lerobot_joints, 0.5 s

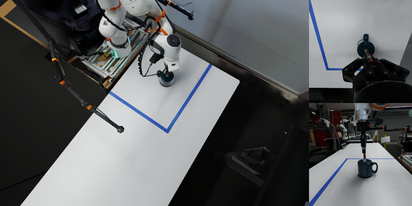R joints 16 -7 -17 -155 -4 149 2, 404 1 163, 0 0 -100, -1 100 0, 18. Camera 646 -521 1310, -16 24 -96, 82 57 0
{"j1.pos": 16.3, "j2.pos": -7.0, "j3.pos": -16.8, "j4.pos": -155.1, "j5.pos": -3.6, "j6.pos": 148.7, "j7.pos": 1.9, "grip.pos": 20}

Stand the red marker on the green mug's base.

{"j1.pos": 16.4, "j2.pos": -7.0, "j3.pos": -17.0, "j4.pos": -155.2, "j5.pos": -3.6, "j6.pos": 148.7, "j7.pos": 1.8, "grip.pos": 55}
